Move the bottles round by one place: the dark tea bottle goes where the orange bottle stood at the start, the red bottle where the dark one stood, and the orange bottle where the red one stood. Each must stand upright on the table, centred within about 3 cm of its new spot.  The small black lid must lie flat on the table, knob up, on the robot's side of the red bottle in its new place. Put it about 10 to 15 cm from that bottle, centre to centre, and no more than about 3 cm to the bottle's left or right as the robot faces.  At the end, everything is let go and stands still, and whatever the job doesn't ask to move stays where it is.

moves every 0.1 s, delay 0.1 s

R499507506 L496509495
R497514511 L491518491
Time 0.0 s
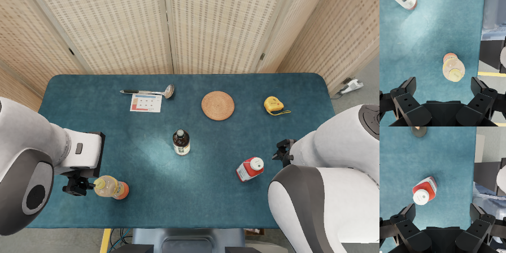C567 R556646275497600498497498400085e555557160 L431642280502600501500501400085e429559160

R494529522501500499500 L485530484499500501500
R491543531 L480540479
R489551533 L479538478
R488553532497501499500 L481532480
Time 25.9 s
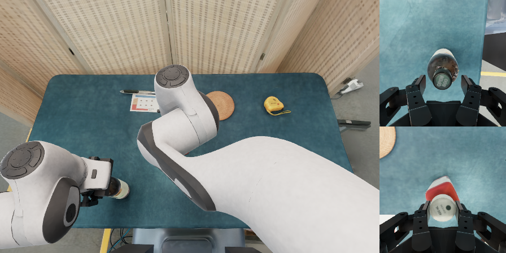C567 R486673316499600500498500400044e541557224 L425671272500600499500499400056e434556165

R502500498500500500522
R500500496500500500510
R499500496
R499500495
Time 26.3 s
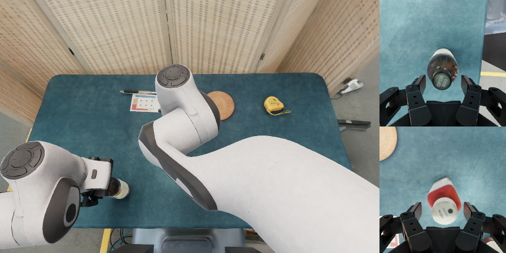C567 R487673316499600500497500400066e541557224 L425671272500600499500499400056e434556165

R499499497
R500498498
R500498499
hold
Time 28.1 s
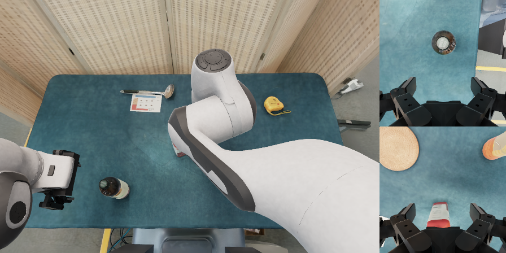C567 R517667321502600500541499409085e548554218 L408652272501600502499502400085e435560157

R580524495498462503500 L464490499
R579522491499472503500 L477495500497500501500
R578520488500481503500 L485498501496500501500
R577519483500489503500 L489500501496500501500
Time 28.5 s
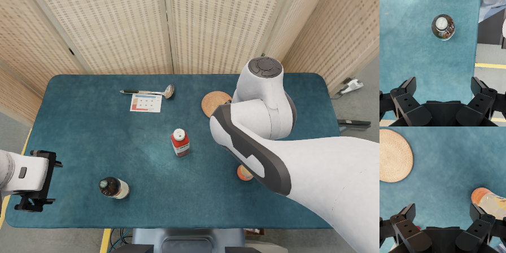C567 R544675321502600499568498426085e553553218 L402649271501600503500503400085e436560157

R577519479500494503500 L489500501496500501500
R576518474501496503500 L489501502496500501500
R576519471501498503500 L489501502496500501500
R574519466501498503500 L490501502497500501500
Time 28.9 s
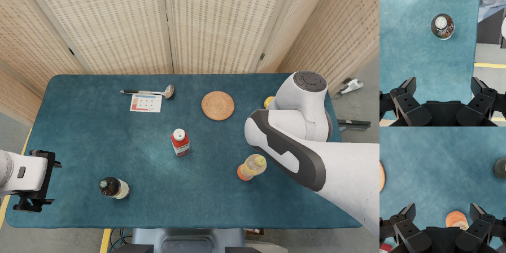C567 R570681315502600499571497429085e558553218 L401649271501600502500502400085e436560158

R573519463501499503500 L493501502
R570518461501499503500 L496501501
R567518460501499503500
R557519464501498502500
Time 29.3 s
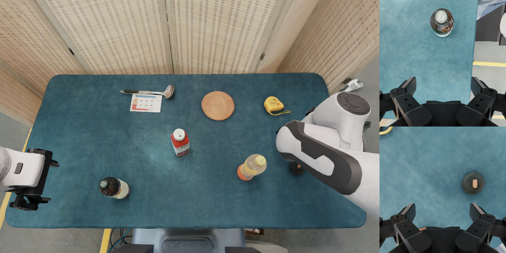C567 R594688303502600498571498429085e562553216 L399649272501600499500499400085e436558161

R549521470501498502500 L501499499
R532523481 L502498499
R519525491 L502498499
R509521500 L502498499
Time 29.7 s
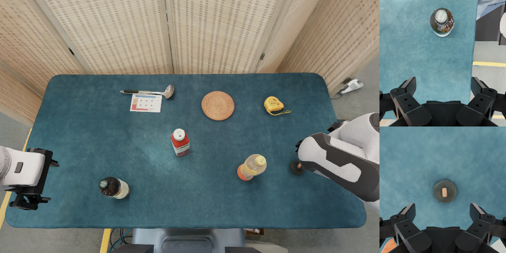C567 R607692294501600499571499429085e565553216 L399649272501600499500499400085e436558161

R505517505 L502498499
R504512506 L502499499
R504509507 L502499499
R504507507 L502499499
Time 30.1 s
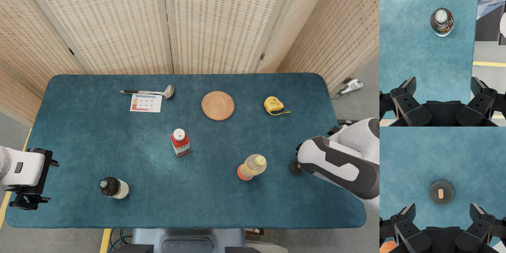C567 R607695294501600499571498429085e566554218 L399649272501600499500499400085e436558161

R504507507 L502499499
R504507507 L502499499
R504506506 L502500498
R504504505 L502501498
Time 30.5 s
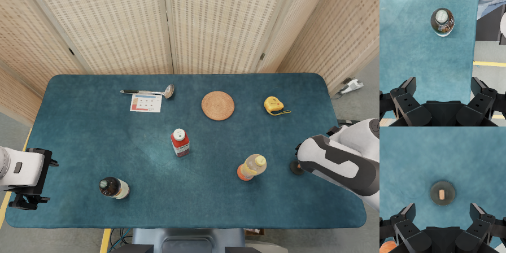C567 R607696294500600499572500430085e566554219 L399649272500600500500500400085e436558161

R503502504 L502502498
R501499502 L501502499
R500498500
R499497499
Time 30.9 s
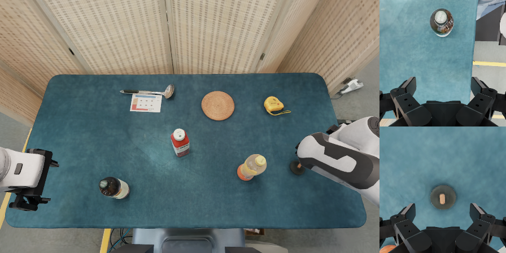C567 R608697296500600499572499430085e567555221 L399649271500600500500500400085e436559160

R498498498
R498498498
R498498498
R498498498
R498498498
R498498498
R498498498
R498498498
R498498498
R498498498
R498498498
R498498498
R498509498501500500489
R498520498501499500489
R499529498501498500468
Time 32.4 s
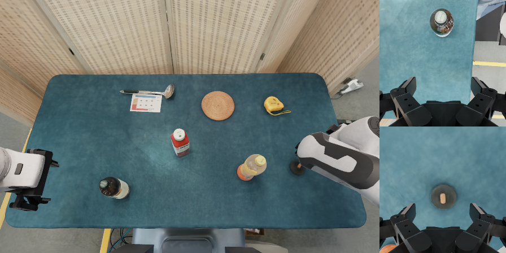C567 R607697295499600499572500430074e567555222 L399649272500600500500500400085e436559160

R501537500500497499478
R502537502500497499460
R503536504499497499473
R503528506499498499479
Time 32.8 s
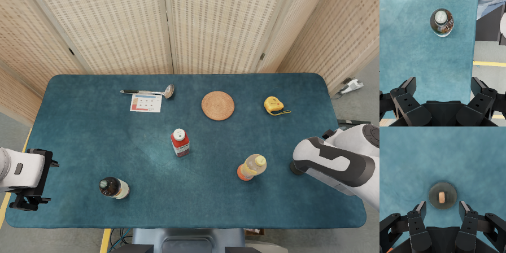C567 R606704293499600500573501432039e567557225 L399649272500600500500500400085e436559160

R504520506500499499492
R505514508
R506510508
R506510508
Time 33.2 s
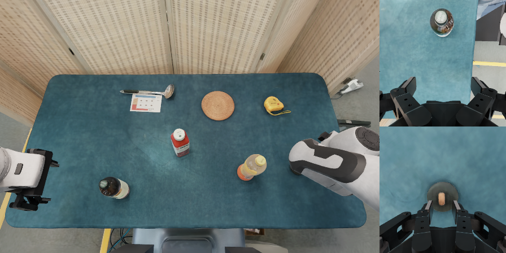C567 R606706293499600499574500432031e568558228 L399649272500600500500500400085e436559160

R505510508
R505510507
R505509505
R504506504
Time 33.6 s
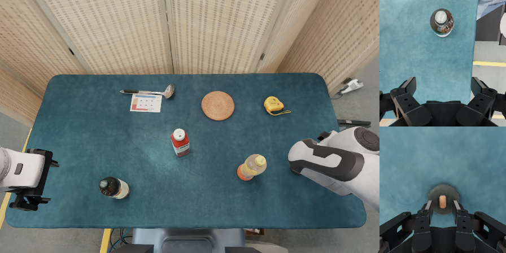C567 R607708294500600500574500433031e569559229 L399649272500600500500500400085e436559160

R503503503
hold
R499497500
R499497499500500500469
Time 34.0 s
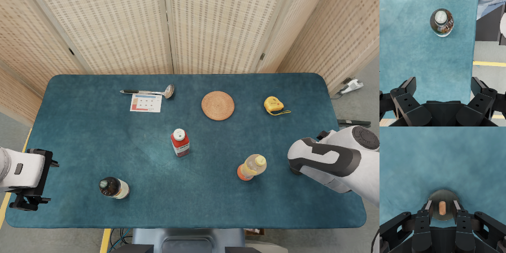C567 R608710295500600499574500433031e570560231 L399649272500600500500500400085e436559160

R498497498500500500469
R498497498500500500470
R498497498500500500485
R498497498500500500490
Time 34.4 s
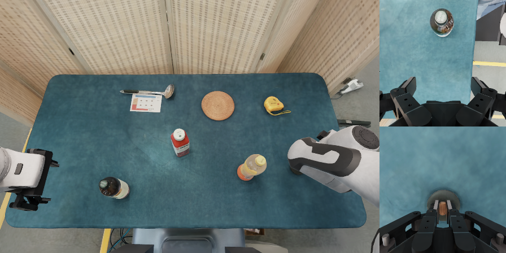C567 R608710295500600499574500433010e570560231 L399649272500600500500500400085e436559160

R498497498500500500490
R498497498500500500490
R498497498
R498497498
R498497498
R498497498
R498491498
R498485498
R499474498
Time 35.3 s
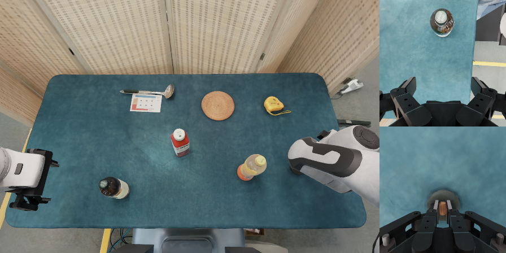C567 R607708296499600500574500433010e569559229 L399649272500600500500500400085e436559160

R500465498
R501463497
R502464496
R502476495
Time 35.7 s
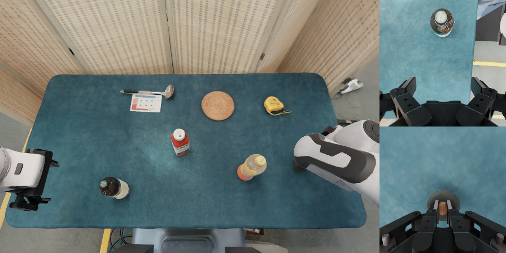C567 R607698296498600500574501433010e567556223 L399649272500600500500500400085e436559160

R502488495
R502498495
R502503495
R503504496
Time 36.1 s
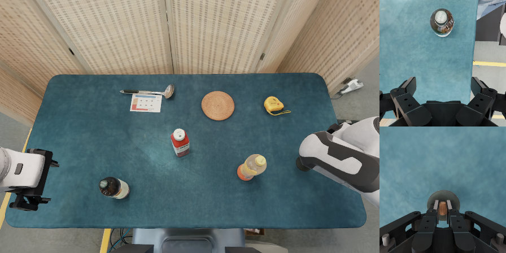C567 R606694296498600501574502433010e566554218 L399649272500600500500500400085e436559160

R504503497
R504503499
R503502500
R502502500
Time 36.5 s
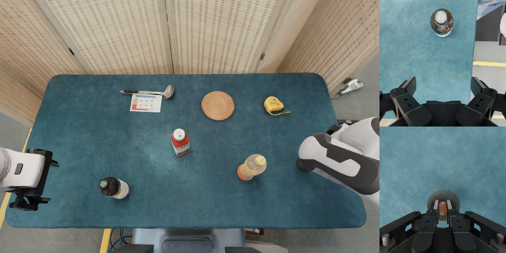C567 R607695295500600500574500433010e566554218 L399649272500600500500500400085e436559160

R502502501
R501502501
R501502501
R501502501
R501502501
R501502501
R501502501
R501502501
R501501502
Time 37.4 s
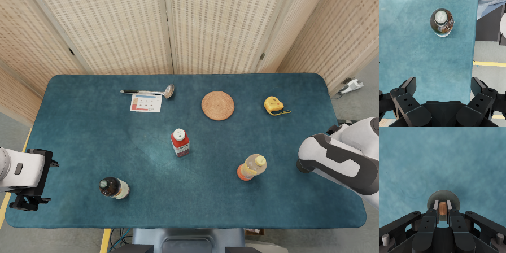C567 R607695295500600499574500433010e566554219 L399649272500600500500500400085e436559160

R501500502
R501500503
R501500503
R501500503
R501500502
R501500502
hold
